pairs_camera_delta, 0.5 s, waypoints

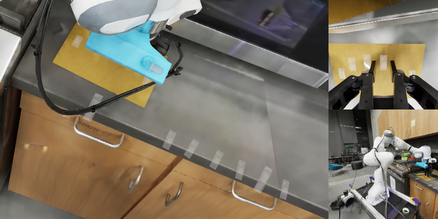R -72 -115 1000, -25 27 93, 89 45 11, 30. Camera 1008, 30 -41 -86

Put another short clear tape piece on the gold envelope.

position x=+22 y=+19 z=-30 rotation rx=-0.2 ry=+0.2 rz=-0.5 grip=+1
